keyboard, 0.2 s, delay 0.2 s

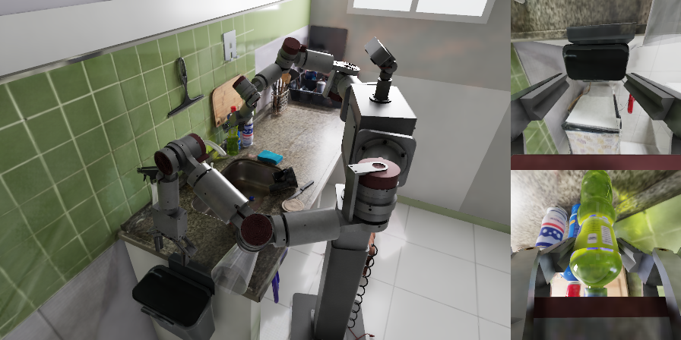R -117 732 1428, -33 71 62, -88 0 -47, 58. L -242 737 628, -12 99 6, 88 14 -46, 81. Camera 1040, 0 56 83, 100 0 0

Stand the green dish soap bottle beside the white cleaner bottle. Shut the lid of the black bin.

R> d34 r1 w12 x41 L> z2
